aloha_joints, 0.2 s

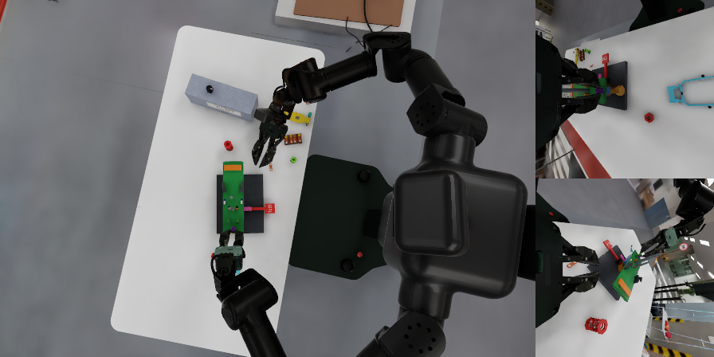R joints -23 -54 42 -97 -46 21 43, 428 -108 76, 19 86 -48, 88 -36 -30, 15. L joints -71 58 -78 -110 -138 -49 38, 462 144 120, 13 -49 -86, 97 26 0, 14. Camera 368 57 1193, 2 -11 -99, -98 -22 1
[-1.234, 1.009, -1.356, -1.915, -2.410, -0.854, 0.671, 0.15, -0.398, -0.943, 0.726, -1.692, -0.804, 0.367, 0.753, 0.16]

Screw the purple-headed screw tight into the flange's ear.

[-1.272, 0.987, -1.425, -1.827, -2.550, -0.685, 0.856, 0.00, -0.398, -0.943, 0.726, -1.692, -0.804, 0.367, 0.753, 0.16]
